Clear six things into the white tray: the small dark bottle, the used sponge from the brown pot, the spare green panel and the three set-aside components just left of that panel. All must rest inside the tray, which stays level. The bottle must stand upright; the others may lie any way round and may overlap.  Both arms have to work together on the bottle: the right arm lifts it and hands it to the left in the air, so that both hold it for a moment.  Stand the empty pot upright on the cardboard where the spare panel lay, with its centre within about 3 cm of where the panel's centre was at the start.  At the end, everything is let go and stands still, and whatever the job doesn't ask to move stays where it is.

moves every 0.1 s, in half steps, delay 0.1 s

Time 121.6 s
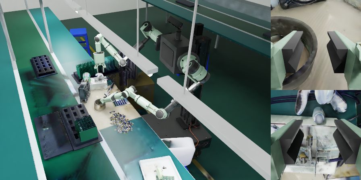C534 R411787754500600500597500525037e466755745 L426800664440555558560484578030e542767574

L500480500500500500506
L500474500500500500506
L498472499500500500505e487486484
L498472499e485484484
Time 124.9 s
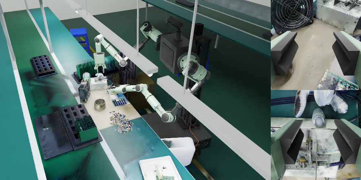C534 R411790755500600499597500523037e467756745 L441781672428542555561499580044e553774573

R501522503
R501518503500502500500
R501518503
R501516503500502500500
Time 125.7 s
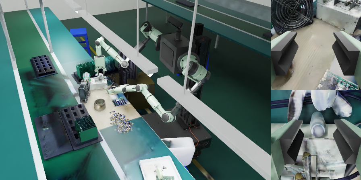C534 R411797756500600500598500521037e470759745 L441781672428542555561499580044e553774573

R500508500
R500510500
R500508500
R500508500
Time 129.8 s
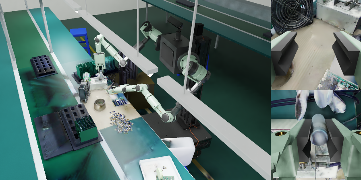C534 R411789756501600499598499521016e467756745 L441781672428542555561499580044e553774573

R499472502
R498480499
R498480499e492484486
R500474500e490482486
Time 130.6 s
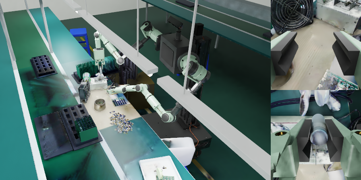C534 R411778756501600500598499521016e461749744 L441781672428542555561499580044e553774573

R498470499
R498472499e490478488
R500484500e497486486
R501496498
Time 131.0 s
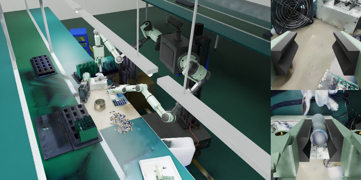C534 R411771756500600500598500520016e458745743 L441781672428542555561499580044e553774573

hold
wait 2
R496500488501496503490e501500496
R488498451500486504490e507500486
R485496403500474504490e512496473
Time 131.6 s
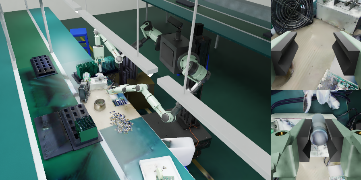C534 R410771753499600500597501523016e459745741 L441781672428542555561499580044e553774573

R491496358502462507490e521496461
R505498325502454507490e526496454
R529506308500452504490e528494453
R555512305500452500490e531494452
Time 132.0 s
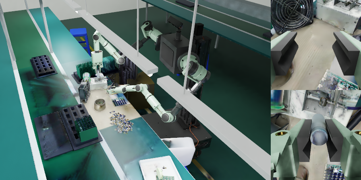C534 R409771726495600500589504546016e463744735 L441781672428542555561499580044e553774573

R578518318500454496490e532492454
R590522344500460494490e530494460
R590524378502468494490e527496467
R574520415502476494490e522498476
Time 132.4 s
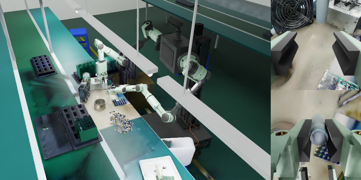C534 R425775688498600499570502572016e469743725 L441781672428542555561499580044e553774573

R545514453501486496490e512498485
R517504483e504498495
hold
hold
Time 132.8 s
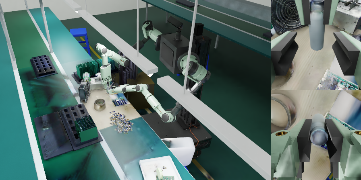C534 R436778676501600500561500579016e472743721 L441781672428542555561499580044e553774573

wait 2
L495506507
L491510512
L491510512
L490508509
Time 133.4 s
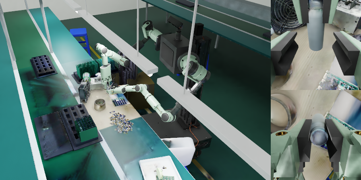C534 R436778676501600500561500579015e472743721 L440783673428542555561499580044e552774574

L493508508e488492498
L493506508e487490495
L489504507
L492504505
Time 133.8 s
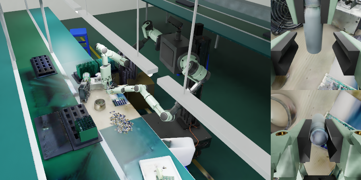C534 R436778676501600500561500579015e472743721 L439784675428542555561499579044e551773574

L493504506
L493504506
L493502506
L494502504e488490493
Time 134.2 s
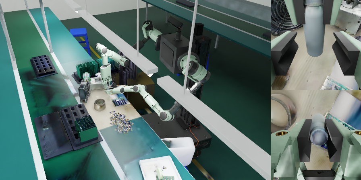C534 R436778676501600500561500579015e472743721 L437785676428542555561499580044e550772576

L494502504e486490491
L495502502
L497502503
hold
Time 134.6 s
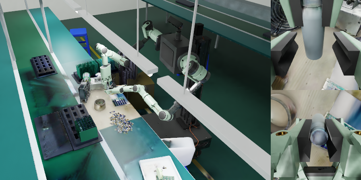C534 R436778676501600500561500579015e472743721 L436786677428542555561499579044e548771575

L497500501
L495500502
L497502503
L497502503e490492492
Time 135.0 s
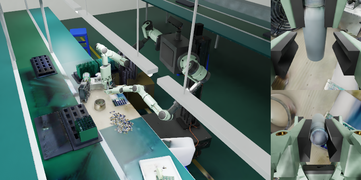C534 R436778676501600500561500579015e472743721 L435786677428542555561499580044e547771575

L497502503e488490491
L495500502
L497502503
L497502503
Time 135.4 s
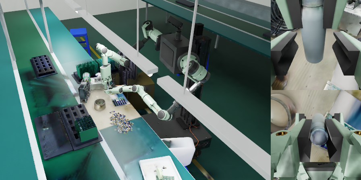C534 R436778676501600500561500579015e472743721 L434786678428542555561499579044e546769575

L497502503
L497500503
L497500501500500500469e491494495
L500500500500500500469e494494493
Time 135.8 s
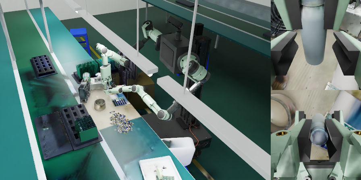C534 R436778676501600500561500579015e472743721 L434787679428542555561499580044e545769575

L499500497499500502479
L500500500500500500494
L499498502500500500494
L500500500500500500494
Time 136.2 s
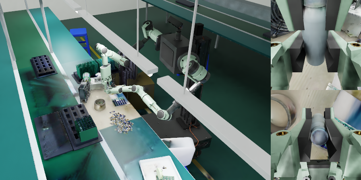C534 R436778676501600500561499579015e472743721 L433787678428542555560499580020e545769574

L500502500500500500504
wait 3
R500500500500500500529
R500500500500500500528
R500498500500500500523
R500498500500500500506
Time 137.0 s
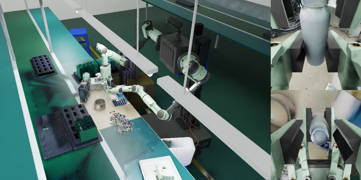C534 R436778676501600500561499579039e472742721 L433787679428542555560499580021e544769574

R497490503 L503498497
R494482504 L508496495e497494486
R494482504 L508496495500500500490e495494483
R494486504e483490506 L505496493497500501504
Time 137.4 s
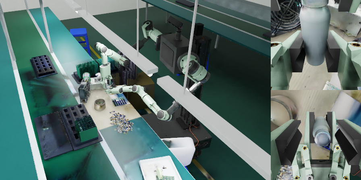C534 R435775676500600500561500579042e471741721 L435787678428542556561499579021e544768573

R494488504e482490508 L504496495
R493488506 L504496495
R494488504 L504496495
R494488504 L504498495
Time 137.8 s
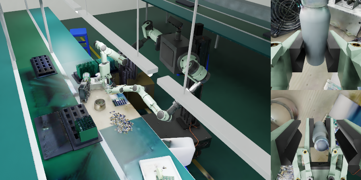C534 R434773677500600500561500579042e468739722 L435785677428542555561500579021e544768572

R494490504 L506498496
R497492503 L503498497501500498490
R497492503 L503498497500500500504
R497494503 L503500497
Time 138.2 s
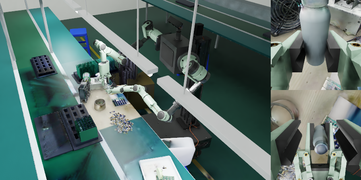C534 R433771678500600500561500579042e467738723 L436785677428542555561500579021e545768571

R497494503 L501500496
R497494503 L501498496500500500490
R497494501 L503498499500500500504
R497496501 L503498499
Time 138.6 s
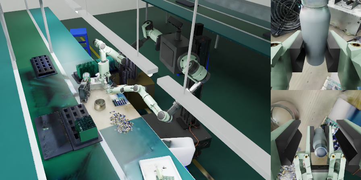C534 R432770678500600500561500579042e466737723 L437784676428542555561500579021e545768570

R497496501
R499496502 L501500498
R499496504 L501500496
R497496503 L501498496
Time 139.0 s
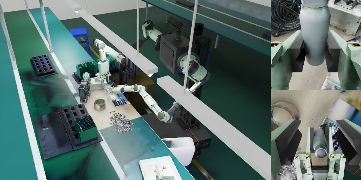C534 R432769678500600500561500579042e466737723 L437784676428542555561500579021e545768570

R497494501 L503498499
R499494502
R497496501 L503500499
R497496501 L503500497
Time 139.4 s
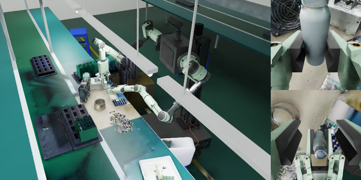C534 R431768679500600500561500579042e465736723 L438784676428542555561500579021e545768570

R499496502
hold
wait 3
L498498489503498499500e506502496
L490498458505488498500e523514496
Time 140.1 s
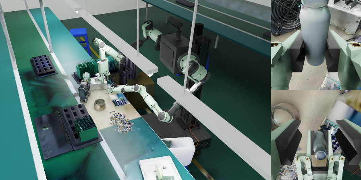C534 R431768679500600500561500579042e465736723 L438784675428542555561500580021e547769569

L481502412510474497500e546530496
L480508365512460496500e572540495
L483520315514448492500e593548496
L498534263512436492490e611548499
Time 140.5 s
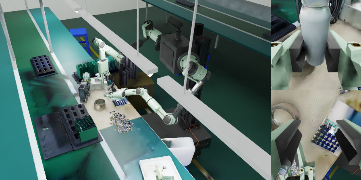C534 R431768679500600500561500579042e465736723 L435784657419540544545493589021e555774568

L528548218510428491504e628546501
L566558183506422489500e642538503
L611564159502414490500e647528506
L580540308500452494490e586512504
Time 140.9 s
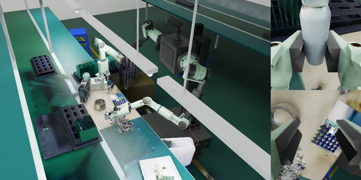C534 R431768679500600500561500579042e465736723 L439793597410544499492484598021e582783568

L606534311496454494490e585506506
L679530219494426493504e622502511
L627526319494452493500e578500508
L632510351491460495500e571494509
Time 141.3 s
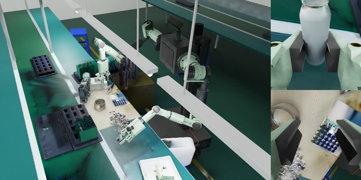C534 R431768679500600500561500579042e465736723 L470802538425548454443489581020e608785570

L697496298485442494500e598488513
L712490308483442494500e595484514
L663484371487460495500e569486511
L597486429491476497500e538490506
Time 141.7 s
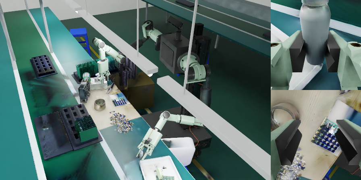C534 R431768679500600500561500579042e465736723 L508800502450544426417498555020e624783572

L536494477496492499500e512496502
L505500498
hold
hold
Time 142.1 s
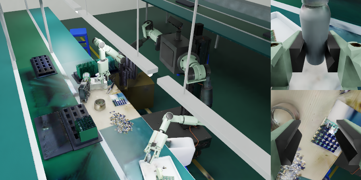C534 R431768679500600500561500579042e465736723 L516798496455542421413500550020e629782573

hold
L500510500
L500520500
L502522501
L500520500
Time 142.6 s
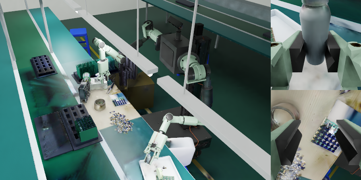C534 R431768679500600500561500579042e465736723 L516801496455542421413500550020e629782573

L500518500
L500510500
L500510500e500498489
L500512500e500498487
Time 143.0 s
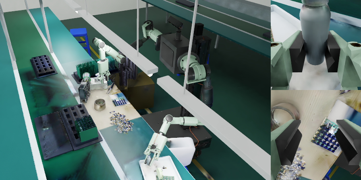C534 R431768679500600500561500579042e465736723 L516804496455542421413500550020e630782574

L500512500
L500512500
L500510500
L500510500
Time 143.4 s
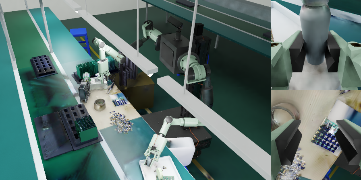C534 R431768679500600500561500579042e465736723 L516807496455542421413500549021e630781573

L500508500
L500504500
L500504500
L500506500
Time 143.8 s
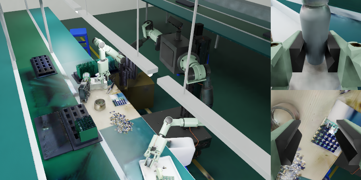C534 R431768679500600500561500579042e465736723 L516808496455542421413500549021e630781573

L500506500
L500506500
L500506500e500498489
L500504500e500498489
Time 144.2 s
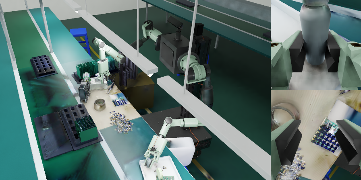C534 R431768679500600500561500579042e465736723 L516809496455542421413500550021e631781573

L501504498
hold
L500504500
L500504500
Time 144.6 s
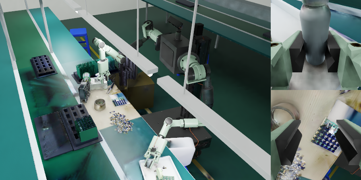C534 R431768679500600500561500579042e465736723 L516810496455542421413500549021e631781572

L500504500
L500504500
L500504500
L500506500
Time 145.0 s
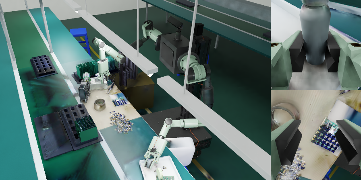C534 R431768679500600500561500579042e465736723 L516811496455542421413500549021e631781572

L500504500
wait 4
L500502500
L500504500
L499506502
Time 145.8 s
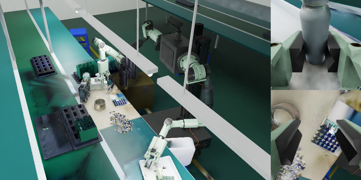C534 R431768679500600500561500579042e465736723 L516811495455541421413500550021e631781572

L500506500
L500506500
L499506502
L500506500
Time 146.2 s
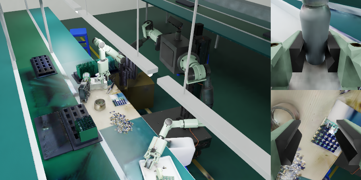C534 R431768679500600500561500579042e465736723 L516811495455541421413500550021e631781572

L500506500
L499506502503498499490
L499506502503498499504
L502506501
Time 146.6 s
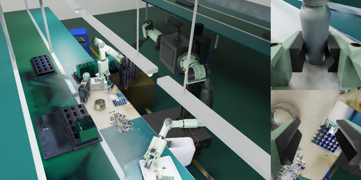C534 R431768679500600500561500579042e465736723 L515811495455541420413500549021e630781572

L502504501
L499506502
L499506502
L502504501
L502504501
L500506500500500500490
L502506501500500500504
L502504501
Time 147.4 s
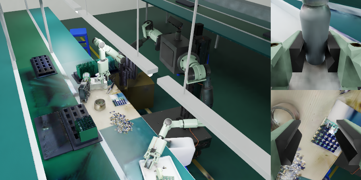C534 R431768679500600500561500579042e465736723 L515811495455541420413500549021e630781572

L502506501
L501506503
L501498503
L502490501502500501490
L500496500502500501526
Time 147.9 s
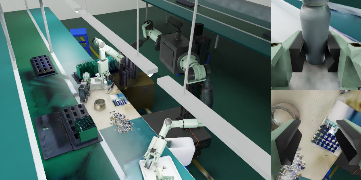C534 R431768679500600500561500579042e465736723 L516811495455541421413499549021e630781572

L500500500500500500527
L500500500498500499521
L500500500500500500505
hold
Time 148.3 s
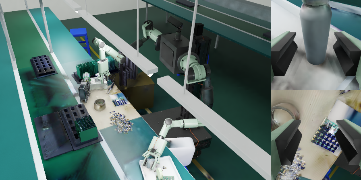C534 R431768679500600500561500579042e465736723 L516812496456542421413499549046e631781572

hold
hold
L504490508
L509484516
L508488514
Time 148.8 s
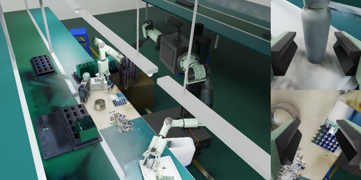C534 R431768679500600500561500579042e465736723 L516811497456542421413499549046e631781573

L507486511
L508480512
L510480514e508496495
L508480514e507496492
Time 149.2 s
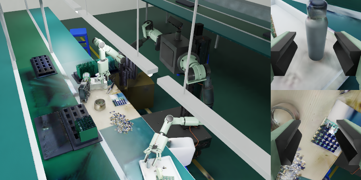C534 R431768679500600500561500579042e465736723 L518807499456542421413499549046e632781574

L508478514
L508478514
L505486508
L502484505
